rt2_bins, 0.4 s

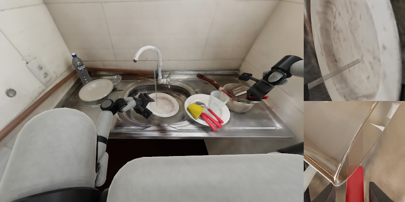R 513 -489 76, 25 -11 -96, 51 -83 23, 27. L 539 66 -1, 39 -67 -63, -32 54 -78, 70. Base. Camera 64 62 523, 70 -1 -72, -2 -100 -1

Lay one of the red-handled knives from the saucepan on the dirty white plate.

0 130 126 129 127 127 127 201 128 128 128 128 128 128 56 128 128 128
